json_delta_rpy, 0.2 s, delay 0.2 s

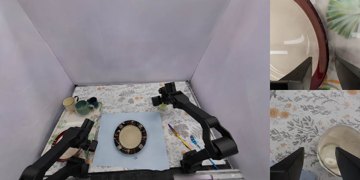R 404 -211 143, 63 14 -77, 23 -97 0, 39. L 128 339 43, 6 36 -93, -16 -92 -37, 28. Camera -71 -13 797, 66 -1 -75, -3 -100 -2

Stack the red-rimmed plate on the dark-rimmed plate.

{"left": {"position": {"x": 0.8, "y": 1.9, "z": -6.3}, "grip": 0.33}}
